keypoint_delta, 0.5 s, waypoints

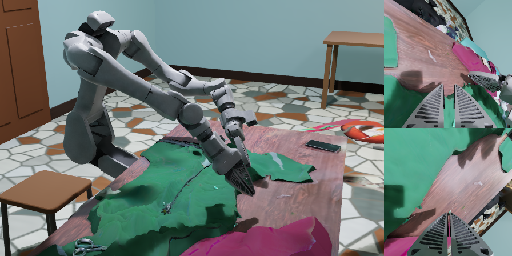R 197 731 1370, 62 77 -14, 72 -48 51, 4. L 205 708 1563, 23 55 -80, -39 -70 -60, 23. Camera 808, 0 34 94, 100 0 0

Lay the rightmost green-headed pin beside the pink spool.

R499527547570432577547426575 L500500500502503503498497497
